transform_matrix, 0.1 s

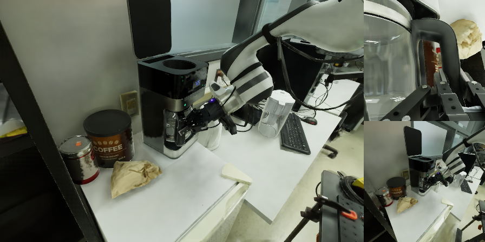R 703 87 280, 52 65 -56, -74 67 9, 19. Camera 419 514 658, 46 -69 -55, -80 -59 7
matrix: -0.431 -0.738 0.519 0.703 -0.364 0.668 0.649 0.087 -0.825 0.091 -0.557 0.280; gripper: 0.019

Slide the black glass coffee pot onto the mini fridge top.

matrix: -0.441 -0.746 0.499 0.700 -0.373 0.658 0.655 0.085 -0.817 0.103 -0.568 0.276; gripper: 0.000
